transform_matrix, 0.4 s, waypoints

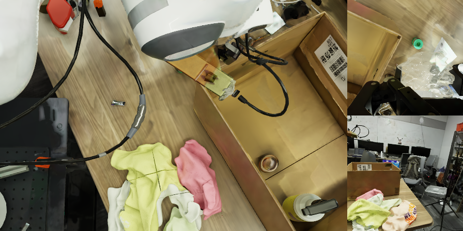R 551 329 379, -7 17 -98, -83 54 15, 65. Camera 494 0 1089, 0 25 -97, 100 -1 0
matrix: -0.554 -0.830 -0.066 0.551 -0.826 0.537 0.172 0.329 -0.107 0.149 -0.983 0.379; gripper: 0.065

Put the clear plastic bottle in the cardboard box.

matrix: -0.862 -0.500 -0.088 0.688 -0.508 0.848 0.151 0.288 0.000 0.175 -0.985 0.344; gripper: 0.025
